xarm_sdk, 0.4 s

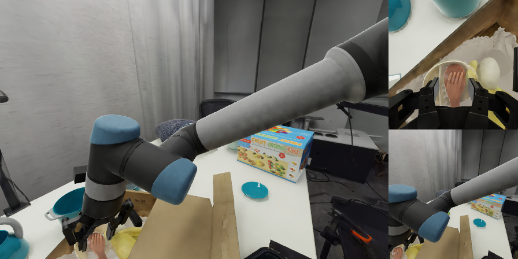R 737 347 87, 29 18 -94, -24 -94 -25, 44. Camera 394 445 444, 51 -79 -33, -84 -54 -2
arm.set_servo_cartesian([737.1, 346.9, 86.8, -165.1, -13.6, -17.8])
arm.set_gripper_position(439)

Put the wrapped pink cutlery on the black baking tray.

arm.set_servo_cartesian([737.6, 348.5, 82.2, -165.1, -13.5, -17.8])
